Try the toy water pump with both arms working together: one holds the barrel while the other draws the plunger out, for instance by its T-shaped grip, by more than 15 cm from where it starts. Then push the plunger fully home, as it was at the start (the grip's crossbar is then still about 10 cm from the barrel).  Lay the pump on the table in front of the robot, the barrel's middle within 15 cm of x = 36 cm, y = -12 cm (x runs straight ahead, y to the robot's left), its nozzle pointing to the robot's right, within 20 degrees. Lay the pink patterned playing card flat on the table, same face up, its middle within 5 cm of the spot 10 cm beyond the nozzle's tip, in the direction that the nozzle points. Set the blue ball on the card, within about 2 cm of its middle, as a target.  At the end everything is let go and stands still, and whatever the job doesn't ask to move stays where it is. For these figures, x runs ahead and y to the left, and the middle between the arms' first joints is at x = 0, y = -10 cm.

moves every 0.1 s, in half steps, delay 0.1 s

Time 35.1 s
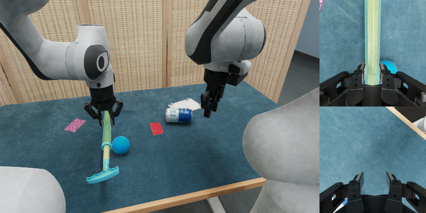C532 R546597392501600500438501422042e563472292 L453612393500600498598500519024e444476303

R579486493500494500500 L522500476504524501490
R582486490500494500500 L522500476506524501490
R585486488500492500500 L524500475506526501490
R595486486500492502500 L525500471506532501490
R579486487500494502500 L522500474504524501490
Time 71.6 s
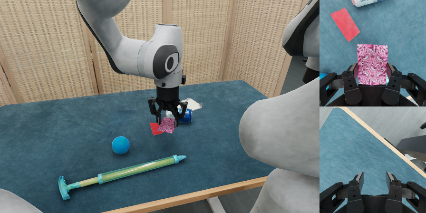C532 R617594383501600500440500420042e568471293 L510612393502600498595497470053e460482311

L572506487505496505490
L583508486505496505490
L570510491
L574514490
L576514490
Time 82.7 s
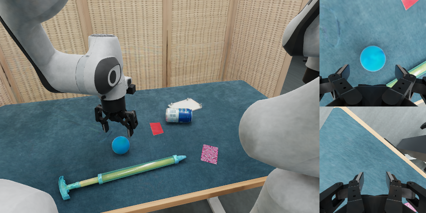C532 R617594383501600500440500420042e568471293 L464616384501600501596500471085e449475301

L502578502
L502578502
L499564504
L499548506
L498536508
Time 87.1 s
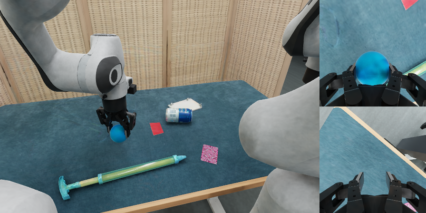C532 R617594383501600500440500420042e568471293 L465616385500600500596500472053e449475300

hold
hold
hold
L516502502
L531502501
L559502501
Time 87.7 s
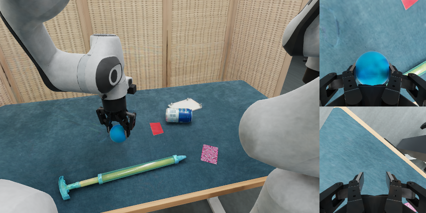C532 R617594383501600500440500420042e568471293 L465616384500600500596500471053e449475300

L582502500
L585502503
L595504505
L599504508500494502490
L602508511500494502490
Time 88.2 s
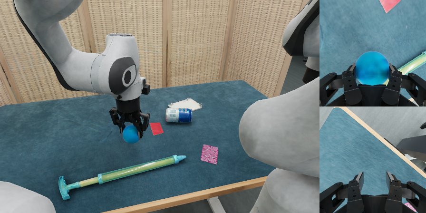C532 R617594383501600500440500420042e568471293 L478615383501600501595499469053e451475300

L577510511497494503490
L577514511497496503490
L579514512497496505490
L592514510497496505490
L575512511497496505490
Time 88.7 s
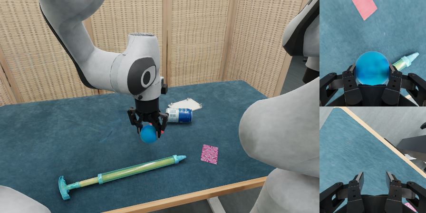C532 R617594383501600500440500420042e568471293 L493615382502600501595498470053e455476302

L580512510497496505490
L582512510497496505490
L590512510496496507490
L574512510498496508490
L577514511498496508490
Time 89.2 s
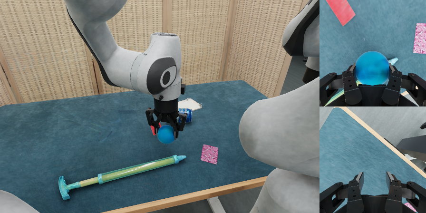C532 R617594383501600500440500420042e568471293 L509615382503600501595498470053e459478305

L581514512499496506490
L592514512499496506490
L574514510498496508490
L577514511498496508490
L584516511498496508490
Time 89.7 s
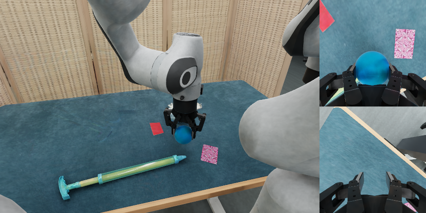C532 R617594383501600500440500420042e568471293 L523615381503600501595497470053e464481308

L593514513498496508490
L575514511498496508490
L579520512500496508490
L581524512500494508490
L583526512500494508490
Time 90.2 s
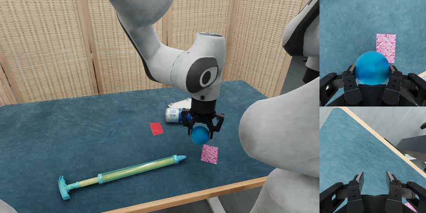C532 R617594383501600500440500420042e568471293 L537615381503600500595497470053e469484312

L565544512500496508490
L544556514500496508490
L523564515500496508490
L513558517503494507490
L510552519503494507490
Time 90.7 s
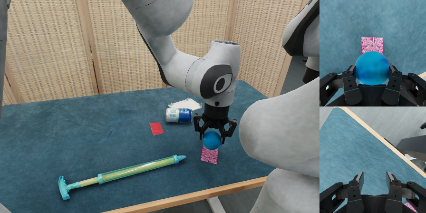C532 R617594383501600500440500420042e568471293 L547621380503600498595497470053e474489316

L508542518505494507490
L508536518505496507490
L508528518507496506490
L506526518507496506490
L507528516505496507490
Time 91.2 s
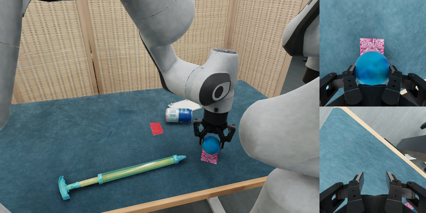C532 R617594383501600500440500420042e568471293 L547626380503600498595497470053e476492319

L505532515505496507490
L505534515505496507490
L507530516505496507490
L507524516506496508490
L507520516506496508490
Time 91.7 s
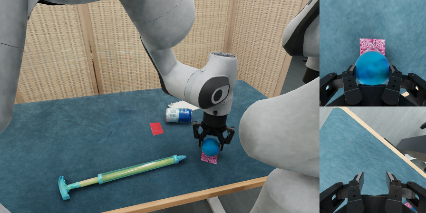C532 R617594383501600500440500420042e568471293 L547628380503600497595497470053e477493320

L507516516507496506490
L507514516505496505490
L505514515505496505490
L506514512505496505490
L506512508
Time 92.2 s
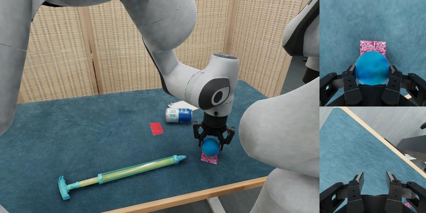C532 R617594383501600500440500420042e568471293 L547629382501600499596499471053e478494321

L505508503
hold
hold
L494500499
L494500499
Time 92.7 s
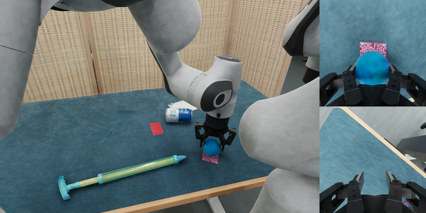C532 R617594383501600500440500420042e568471293 L548631383500600501596500472053e479496321

L494500499
L496500499
L497500497
L497500497
L497500497
L497500497
L497500497
L497500497
L497500497
L497500497
L497498497
hold
L498498498498500500532
L498498498498500500532
L498498498498500500532
L500498498498500500527
L504496499500502500515
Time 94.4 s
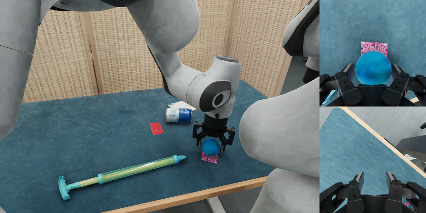C532 R617594383501600500440500420042e568471293 L547631383500600500596500472076e479496321

L506494499
L506494499
L504494501
L502496502
L499496504
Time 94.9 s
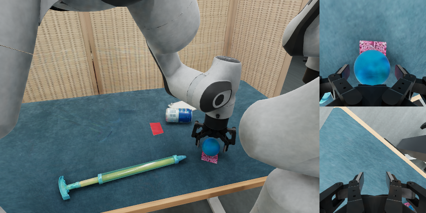C532 R617594383501600500440500420042e568471293 L548631382500600500596500472085e479496321

L499496504
L499496504
L499496504
L500484502
L500472502
L500444502
L500418500
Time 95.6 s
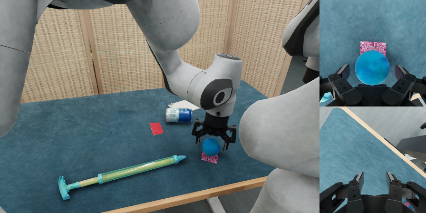C532 R617594383501600500440500420042e568471293 L548629383499600500596501472085e478494320

L501396496
L501382494
L502384490
L500390490495498495500
L503418488495498495500
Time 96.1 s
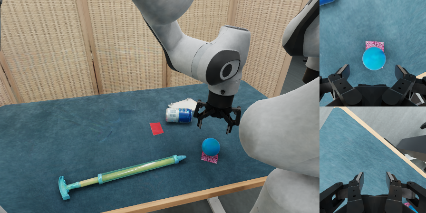C532 R617594383501600500440500420042e568471293 L547609384498600502596503471085e474487313

L505444489495498495500
L507476489495498495500
L508496490493498496500
L508508492493500496500
L508510492493500494500
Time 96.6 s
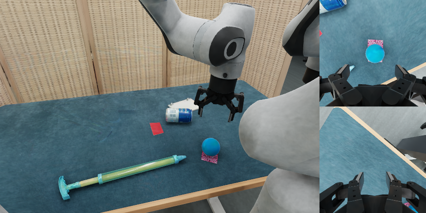C532 R617594383501600500440500420042e568471293 L546598383498600502596503471085e471483308

L512508494495498495500
L512508494495498495500
L509508496
L509508498
L506508501
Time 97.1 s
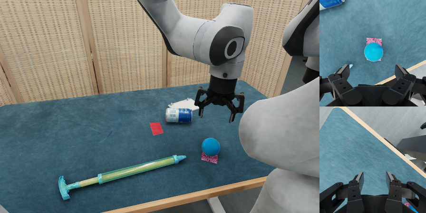C532 R617594383501600500440500420042e568471293 L547598382499600500596501472085e471483308

L503506503
L503504503
L505502505
L503500503
L503498503
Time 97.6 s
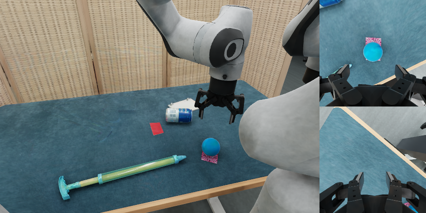C532 R617594383501600500440500420042e568471293 L547600382500600500596500472085e471483309

hold
hold
hold
hold
hold
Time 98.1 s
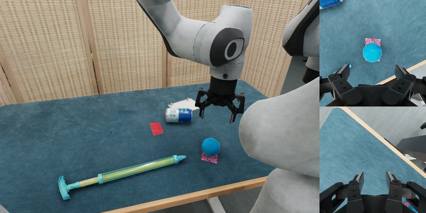C532 R617594383501600500440500420042e568471293 L548599383500600500596500472085e471483309

hold
hold
hold
hold
hold
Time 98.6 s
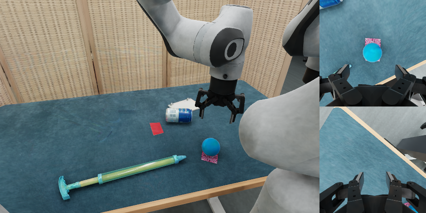C532 R617594383501600500440500420042e568471293 L548599382500600500596500472085e471483309

hold
hold
hold
hold
hold
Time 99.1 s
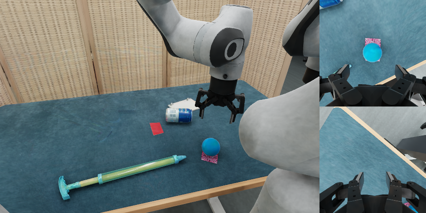C532 R617594383501600500440500420042e568471293 L548599382500600500596500472085e471483309

done
